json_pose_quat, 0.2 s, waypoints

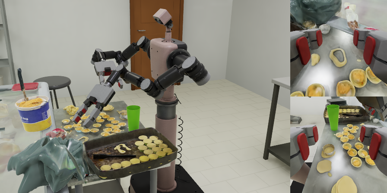R 370 -61 202, -2 91 -41, 100 1 -3, 105. L 639 257 114, 68 41 -61, 49 -87 -4, 80. Base. Camera 818 1848 845, -31 -89 -34, -94 33 0
{"right": {"position": [0.370, -0.061, 0.202], "rotation": [0.394, -0.595, -0.592, -0.375], "gripper": 0.105}, "left": {"position": [0.639, 0.257, 0.114], "rotation": [0.130, -0.869, -0.218, -0.425], "gripper": 0.080}, "base": [0.000, 0.000, 0.000]}

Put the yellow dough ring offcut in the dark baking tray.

{"right": {"position": [0.370, -0.062, 0.201], "rotation": [0.392, -0.594, -0.592, -0.378], "gripper": 0.106}, "left": {"position": [0.649, 0.254, 0.084], "rotation": [0.128, -0.871, -0.220, -0.420], "gripper": 0.079}, "base": [0.000, 0.000, -0.001]}
